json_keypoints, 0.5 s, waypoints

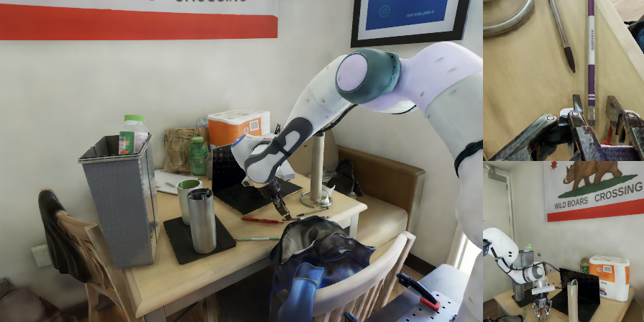R 623 -90 27, -24 -44 -87, -88 48 0, 31. Camera -58 507 586, 80 -48 -36, -52 -85 -3
{"arm": {"points": [651.7, -37.5, 131.3, 644.9, -102.0, 27.2, 600.5, -77.6, 27.2]}}

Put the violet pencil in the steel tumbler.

{"arm": {"points": [654.2, -39.8, 112.0, 646.8, -104.1, 7.9, 602.9, -79.8, 8.1]}}
